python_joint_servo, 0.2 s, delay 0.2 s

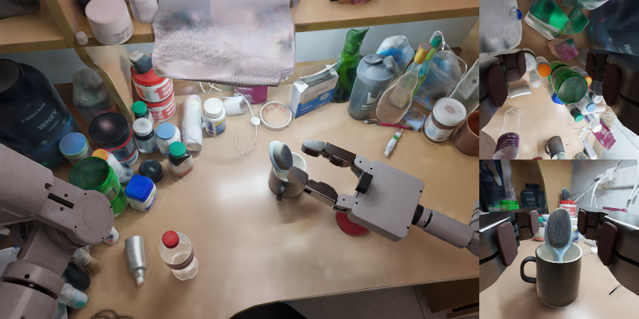R joints -23 59 95 81 -86 -100 -12, 487 -157 160, 60 80 3, 80 -60 -1, 69. L joints 12 108 63 101 -121 143 -40, 441 436 249, 28 0 -96, 96 -2 28, 102. Camera 71 50 991, 46 -7 -88, -15 -99 0
right.servo_j([-0.401, 1.032, 1.656, 1.418, -1.493, -1.742, -0.205])
right.gripper.move(0.069)
left.servo_j([0.206, 1.881, 1.107, 1.762, -2.111, 2.493, -0.691])
left.gripper.move(0.102)

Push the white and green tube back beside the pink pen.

right.servo_j([-0.395, 1.015, 1.642, 1.429, -1.509, -1.756, -0.208])
right.gripper.move(0.048)
